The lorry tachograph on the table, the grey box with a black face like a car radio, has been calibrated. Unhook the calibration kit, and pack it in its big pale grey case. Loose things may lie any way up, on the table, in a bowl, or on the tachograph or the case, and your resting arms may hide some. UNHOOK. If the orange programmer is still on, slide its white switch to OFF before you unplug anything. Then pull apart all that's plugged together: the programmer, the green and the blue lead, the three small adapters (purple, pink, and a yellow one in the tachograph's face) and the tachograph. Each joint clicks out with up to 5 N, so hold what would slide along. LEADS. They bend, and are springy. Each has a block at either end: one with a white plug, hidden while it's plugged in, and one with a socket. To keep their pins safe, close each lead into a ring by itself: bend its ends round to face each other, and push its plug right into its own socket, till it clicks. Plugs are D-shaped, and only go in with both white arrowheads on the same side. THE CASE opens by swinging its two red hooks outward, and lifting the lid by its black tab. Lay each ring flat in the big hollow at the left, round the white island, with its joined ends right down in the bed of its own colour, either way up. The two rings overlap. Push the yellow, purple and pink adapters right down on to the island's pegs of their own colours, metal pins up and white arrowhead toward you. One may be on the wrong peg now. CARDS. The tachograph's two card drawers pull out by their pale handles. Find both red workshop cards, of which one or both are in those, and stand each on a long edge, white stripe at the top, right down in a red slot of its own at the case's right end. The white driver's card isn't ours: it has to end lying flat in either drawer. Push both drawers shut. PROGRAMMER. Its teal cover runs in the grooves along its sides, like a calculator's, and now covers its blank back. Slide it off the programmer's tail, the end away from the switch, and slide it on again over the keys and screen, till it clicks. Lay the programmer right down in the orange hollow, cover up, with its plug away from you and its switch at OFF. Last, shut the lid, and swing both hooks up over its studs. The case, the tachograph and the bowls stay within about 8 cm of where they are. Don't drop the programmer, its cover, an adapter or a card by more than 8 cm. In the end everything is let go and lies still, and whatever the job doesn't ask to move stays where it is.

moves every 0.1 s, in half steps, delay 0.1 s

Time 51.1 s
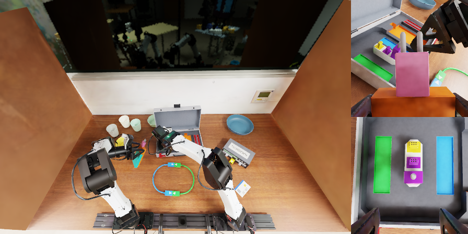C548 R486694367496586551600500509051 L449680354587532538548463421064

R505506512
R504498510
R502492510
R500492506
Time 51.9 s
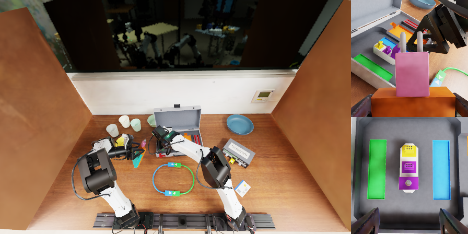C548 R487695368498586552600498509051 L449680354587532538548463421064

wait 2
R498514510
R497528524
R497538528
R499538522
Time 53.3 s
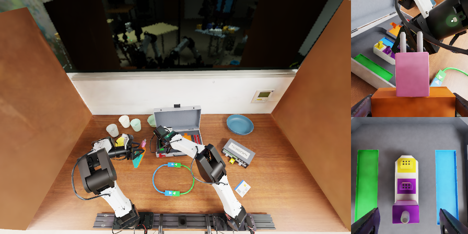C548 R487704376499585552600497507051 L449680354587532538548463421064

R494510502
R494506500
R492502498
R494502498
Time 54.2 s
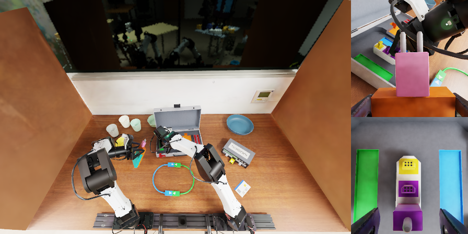C548 R486706376498586551600497508051 L449680354587532538548463421064

hold
hold
R500500500500500500460
R500498500500500500460
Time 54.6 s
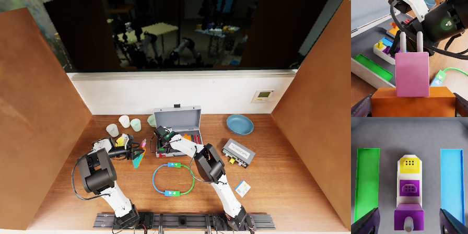C548 R486706376498586551600498509040 L449680354587532538548463421064

R500498500500500500471
R500498500500500500478
R500500500500500500478
R500500500500502500478
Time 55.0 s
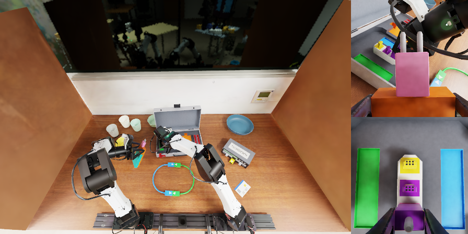C548 R486706376498586551600498509024 L449680354587532538548463421064

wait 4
R500490500502500500490
R500478502
R500468504504500502490
R498460506506500502490
R498454506506502504490
R498448506508502504490
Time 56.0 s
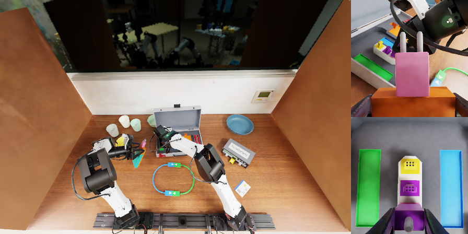C548 R486705376498586551600497509024 L449680354587532538548463421064

R498444508510502504490
R496438508510502506490
R496432510512502507490
R498432508512502507490
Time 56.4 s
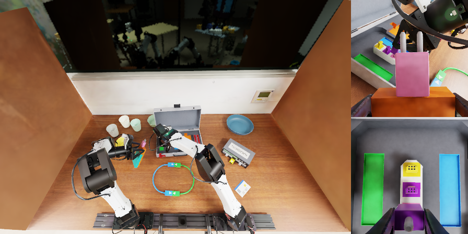C548 R485702377497586551600498509024 L449680354587532538548463421064

R504446500508502504490
R506452498508502502490
R506454500508502502490
R504454500508502502490
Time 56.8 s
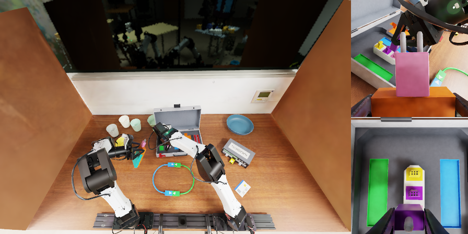C548 R485700377496585552600499509024 L449680354587532538548463421064

R504454500508502502490
R504456500508502502490
R504458498506502504490
R502464500506500504490
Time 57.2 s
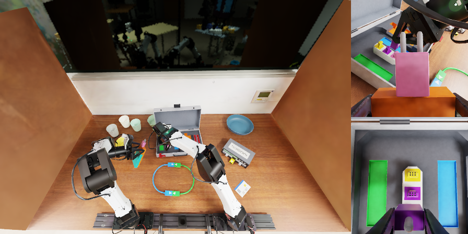C548 R485698378497585553600499508024 L449680354587532538548463421064

R500478500
hold
R500510498
R500512498
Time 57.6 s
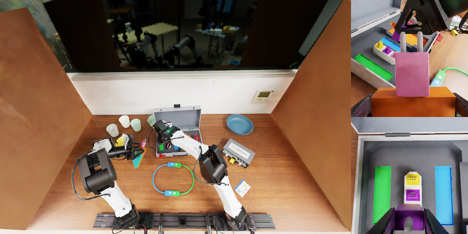C548 R485693378495583556600500508024 L449680354587532538548463421064

R500512498
R500510498
R500510498
R500510498
R500510498
R500510498
R502510498
R500510498
R500510498
R502510498
R502510498
R500508498
R498506498
R500504500
R500504500
R500510510496500498490
R499512516
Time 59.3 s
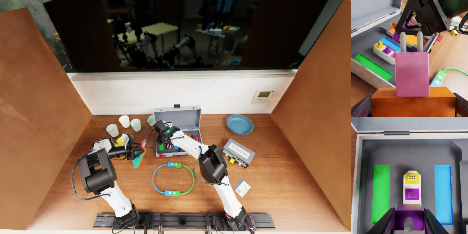C548 R485693378496583555600500508024 L449680354587532538548463421064

R497514524494500496490
R499508522
R499504522
R499504518
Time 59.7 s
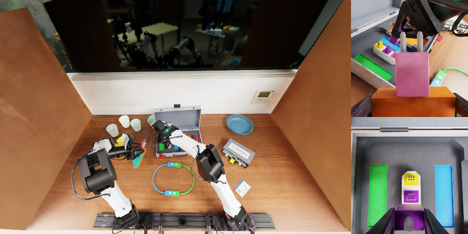C548 R485696379498585553600498508024 L449680354587532538548463421064

R499508518
R497512518
R497510518500500500490
R497508516
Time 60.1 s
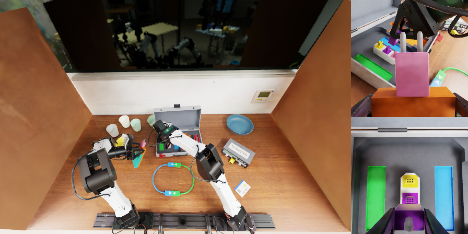C548 R486698380498585552600497508024 L449680354587532538548463421064

R497502516
R499496514
R499492512
R499494512
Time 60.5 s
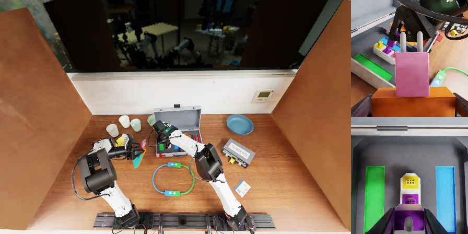C548 R485699380499585552600497508024 L449680354587532538548463421064

R500496508
R500502504
hold
hold
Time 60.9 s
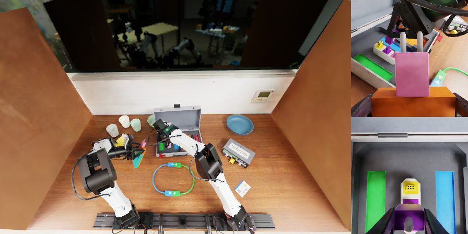C548 R485698382498585553600498507024 L449680354587532538548463421064

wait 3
R500504502
R502510506
R502516506
R502520508
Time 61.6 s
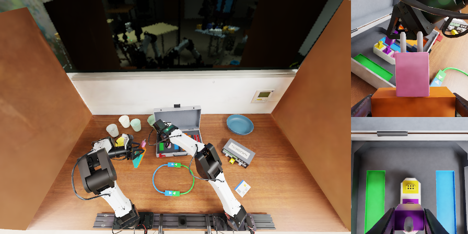C548 R485699382498585552600497508024 L449680354587532538548463421064

R500516506
R500518504
R500522504
R500520504
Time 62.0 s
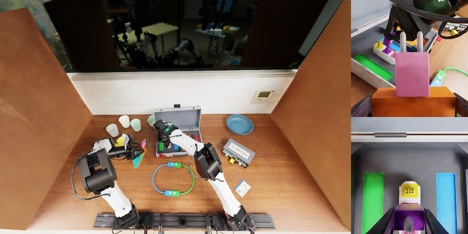C548 R485700383498585552600498508024 L449680354587532538548463421064

R502516500
R502514498
R502512498
R502512498
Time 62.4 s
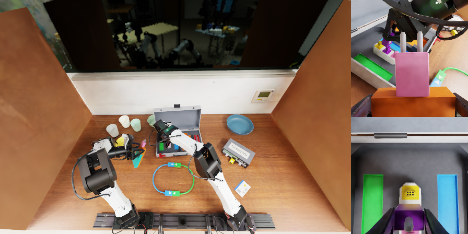C548 R485701384498585552600498508024 L449680354587532538548463421064

R502512498
R504514496
R504512496
R504508496
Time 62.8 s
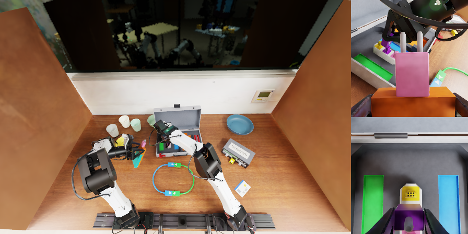C548 R485702384498585553600498508024 L449680354587532538548463421064

R502504498
hold
hold
R502504500
R502506500
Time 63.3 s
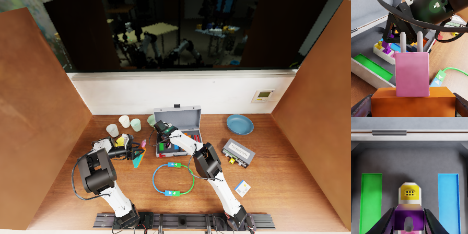C548 R485703384498585552600498508024 L449680354587532538548463421064

R502508498
R502510498
R504514496
R504516496
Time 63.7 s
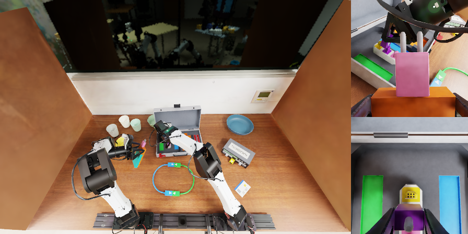C548 R485703384497585553600498508024 L449680354587532538548463421064

R504518494
R504518492
R500514490
R498512490
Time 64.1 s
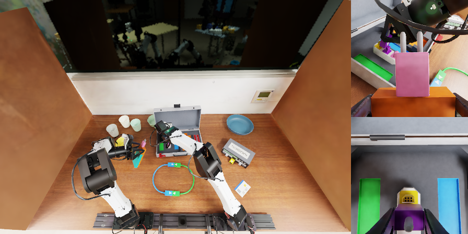C548 R486703385498584554600498507024 L449680354587532538548463421064

R498512490
R498512490
R498512490
R498512490
R498512490
R500512492
R502510494
R502508494
R498506496
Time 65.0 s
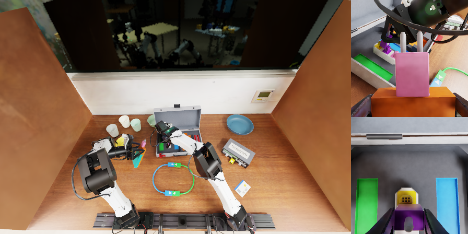C548 R486704385498584554600498507024 L449680354587532538548463421064

R498504496
R498504496
R498504498
R498494498
R500484498502500500490
R500472500504500500490
R500464500506498500490
R500464500
R500466500
R500466500
R500464500
R500466500
R500466500
R500466500
R500466500
R498470496
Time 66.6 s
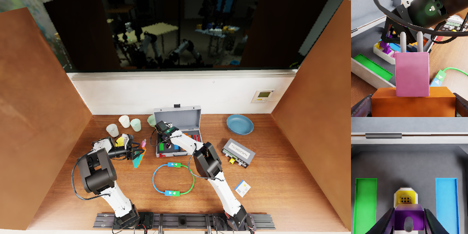C548 R486704385498584554600497507024 L449680354587532538548463421064

R496472490
R495474486
R493474488
R491474488
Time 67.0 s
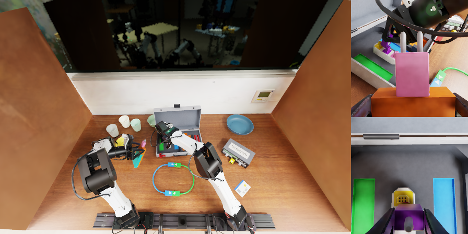C548 R487704385499584555600497507024 L449680354587532538548463421064

R489476487
R489476487
R489476487
R489476487
R489476487
R489476487
R489478485
R487482485
R487484483
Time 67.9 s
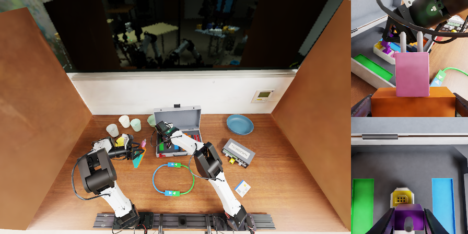C548 R487704385499584555600497506024 L449680354587532538548463421064

R485486483
R485490483
R483492481
R483494481
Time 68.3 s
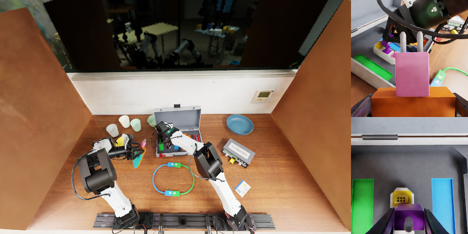C548 R487704385500583556600496506024 L449680354587532538548463421064

R481496479
R483496481
R483496481
R483496481498498506490
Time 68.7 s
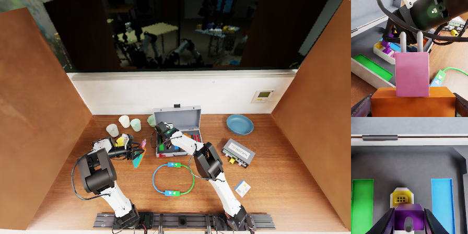C548 R487704385500582557600496506024 L449680354587532538548463421064

R483496481498498506490
R483496481498498504490
R483496481
R483496481496498504490
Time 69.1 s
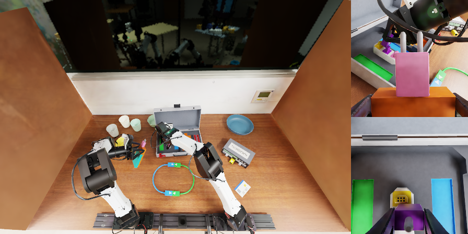C548 R487704385500582557600496506024 L449680354587532538548463421064

R483496481
R487488485498498504490
R490480490498498504490
R496474494498496504490
R500466498498496504490
R498466498498496504490
R494468498498496506490
R490468498500496506490
R488470497500496506490
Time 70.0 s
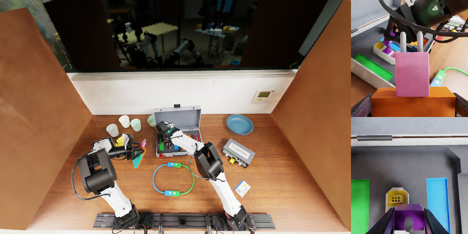C548 R489703385501583556600495505024 L449680354587532538548463421064

R488472497500496508490
R486472497500496508490
R478466507505496512490
R481464511510498510490
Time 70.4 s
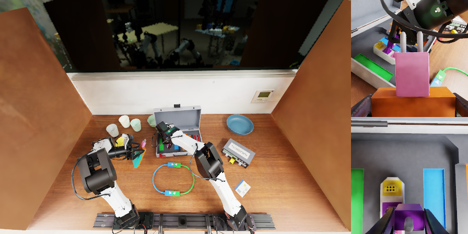C548 R490705382503586551600493507024 L449680354587532538548463421064

R483464511508498510490
R483466511508500510490
R483466511508500510490
R484468509508500510490
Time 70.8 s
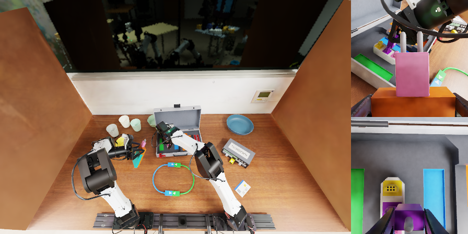C548 R490704383502586552599493507024 L449680354587532538548463421064

R486470509508500508490
R486478507506500508490
R498494500
R514514501498504494490
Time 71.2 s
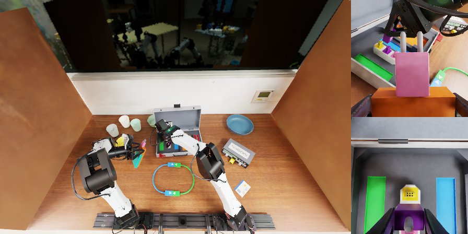C548 R485698384494583555600501510024 L449680354587532538548463421064

R520522503498506492490
R520522503498506492490
R520522503498506492490
R518522503498504492490
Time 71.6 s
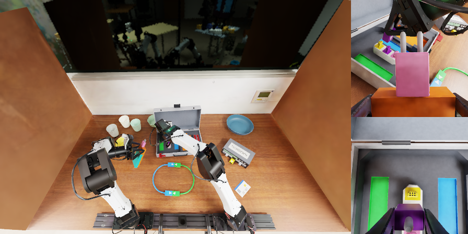C548 R485697384494583555600501510024 L449680354587532538548463421064

R514522501496502492490
R510522496496502494490
R506520498
R504520498
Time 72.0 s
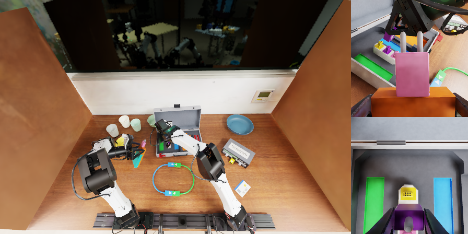C548 R486697384496583556600499508024 L449680354587532538548463421064

R502520498
R500520496
R500518496
R502514498
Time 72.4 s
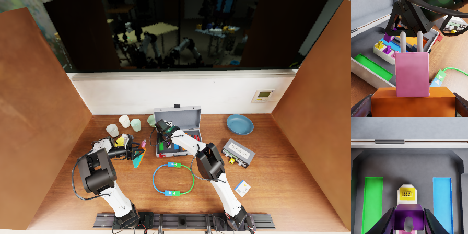C548 R487699384497583555600498508024 L449680354587532538548463421064

R502506500
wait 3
R498504500
R496510500
R496514502
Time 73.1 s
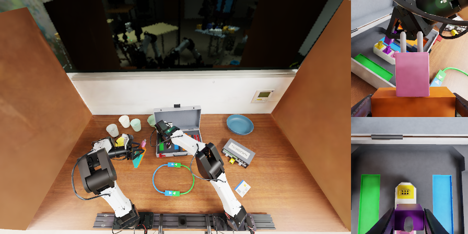C548 R487700383498584554600498508024 L449680354587532538548463421064

R496516502
R496518502
R494518500
R496512502
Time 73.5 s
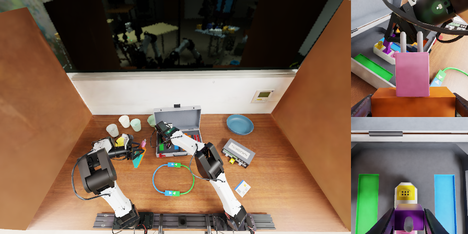C548 R487702384497584555600498508024 L449680354587532538548463421064

R498510500
R500510500
R500510500
R500510498
R500510498
R500510498
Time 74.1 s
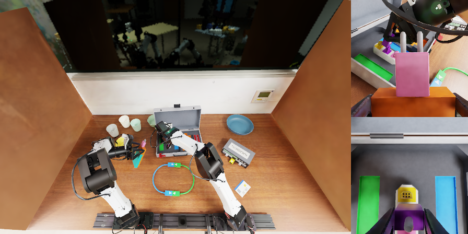C548 R486702384497583555600498508024 L449680354587532538548463421064

R500510498
R500510498
R500510498
R500510498
R500510498
R500510498
R500510498
R500498498
R500488498
R500476500
R500464502
R498464502
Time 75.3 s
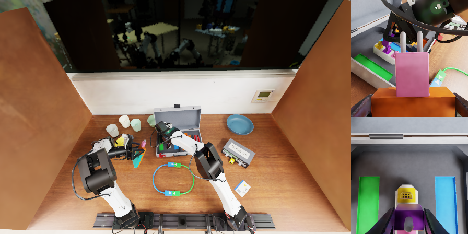C548 R487702384498584555600497508024 L449680354587532538548463421064

R494464506
R492466506
R492466506
R494466506
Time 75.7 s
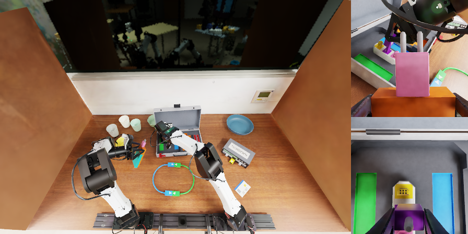C548 R487702383499585553600496507024 L449680354587532538548463421064

R494466508
R492466508506500504490
R492468508506500504490
R496476506
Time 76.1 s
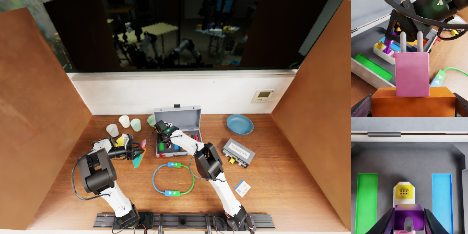C548 R487701383499585553600496507024 L449680354587532538548463421064

R498484504
R500488502
R500488502
R500490500
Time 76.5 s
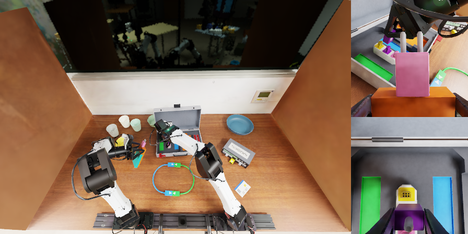C548 R486700384498584554600497507024 L449680354587532538548463421064

R500492500
R500492500
R500492500
R500492500
R500492500
R500492500
R500492500
R500492500
R500492500
R502492500
R502494500
R500494500
R500498498
R498504498
R496510496
R494516494
R496518492
R498518490
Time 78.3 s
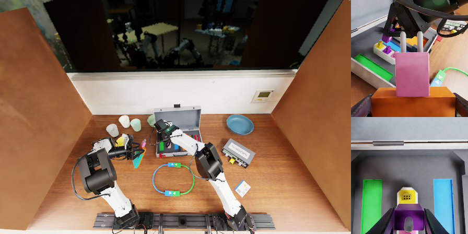C548 R486699385498583555600498507024 L449680354587532538548463421064

R498516490
R496514490
R496514490
R498514490
